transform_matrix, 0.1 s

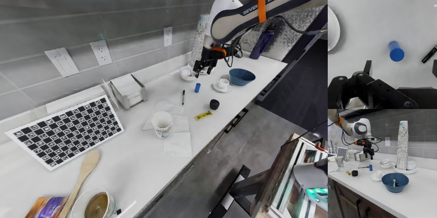R 653 -15 128, 0 0 -100, 18 98 0, 88. Camera 321 555 495, 52 -43 -74, -62 -78 1
matrix: -0.983 0.182 0.001 0.653 0.182 0.983 0.002 -0.015 -0.001 0.002 -1.000 0.128; gripper: 0.088

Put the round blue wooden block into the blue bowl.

matrix: -0.983 0.182 0.001 0.654 0.182 0.983 0.002 -0.015 -0.001 0.002 -1.000 0.125
